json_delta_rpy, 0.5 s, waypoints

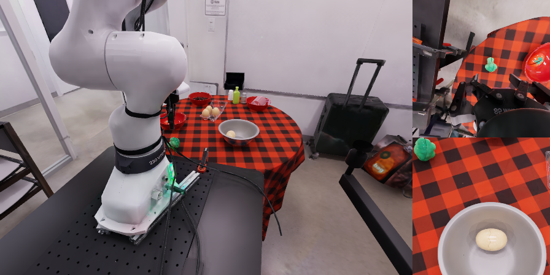R 362 82 126, -1 1 -100, 93 36 0, 82. Camera -344 -266 557, 81 22 -54, 26 -96 0

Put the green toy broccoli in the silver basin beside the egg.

{"arm": {"position": {"x": 7.4, "y": 6.0, "z": -63.9}, "rotation": {"roll": -0.8, "pitch": -0.6, "yaw": -4.9}}}
